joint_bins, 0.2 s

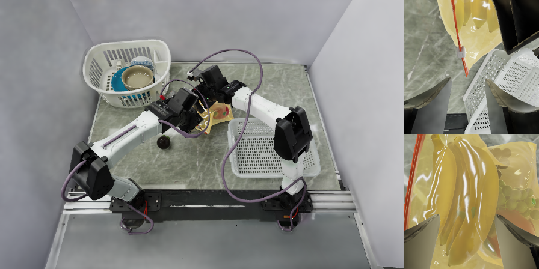R joints 40 115 97 -28 -6 -6, 393 45 144, 47 52 -71, 75 -66 1, 64. L joints -41 82 69 -44 -8 -76, 265 59 172, 49 -26 -83, 47 -72 51, 41. Camera -173 44 923, 47 -1 -88, 0 -100 1

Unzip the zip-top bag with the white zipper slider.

128 128 128 128 128 128 189 129 132 126 135 128 129 123
